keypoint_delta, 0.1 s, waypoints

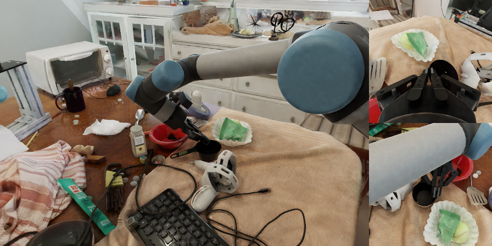R 61 469 669, 74 67 0, 14 -15 -98, 5. Camera 518, -1 52 86, 100 1 0

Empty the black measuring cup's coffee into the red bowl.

R500502500500500496499502505
